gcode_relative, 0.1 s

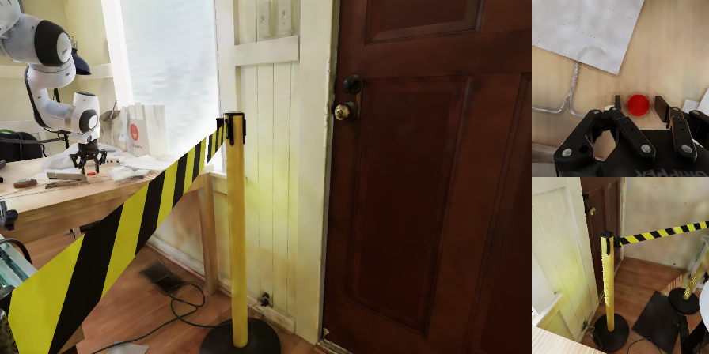R 497 622 12, 2 31 -95, 100 -7 0, 54. Camera -21 -697 329, 78 56 -28, 58 -81 -1

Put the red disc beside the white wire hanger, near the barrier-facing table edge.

G91 G1 X0.0 Y0.0 Z0.0 A0.0 B0.0 C0.0 S49.8
